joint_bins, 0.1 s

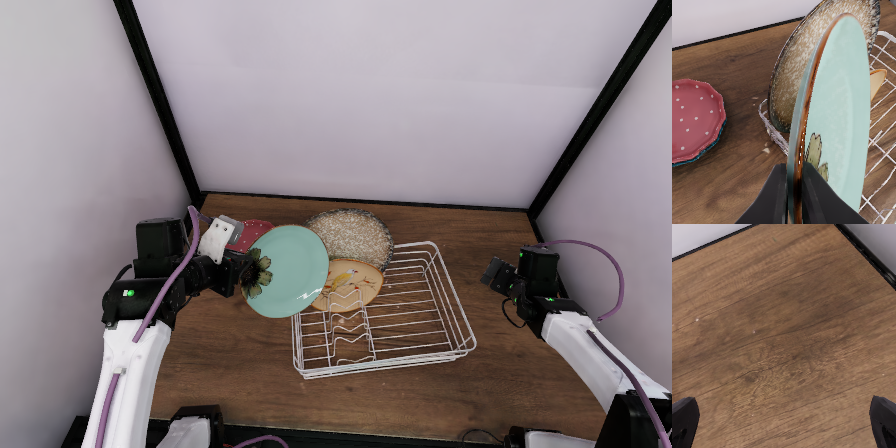R joints -1 73 44 -11 12 21, 370 -349 153, 74 -23 -63, -40 -90 -14, 88. L joints 7 55 65 -51 34 16, 269 247 300, 70 -46 -54, -47 -87 14, 6. Camera -130 61 859, 67 2 -74, 6 -100 2

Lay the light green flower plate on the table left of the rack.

128 128 128 128 128 128 255 146 129 125 123 138 129 0
